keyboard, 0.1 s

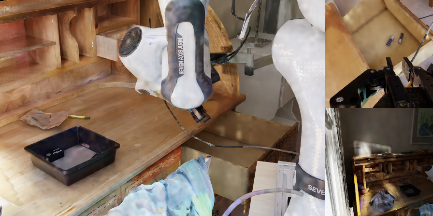R 107 443 960, 50 70 52, 38 36 -85, 23. Camera 715, 0 40 91, 100 0 0

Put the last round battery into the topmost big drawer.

> a11 r1 s6 k3 q2
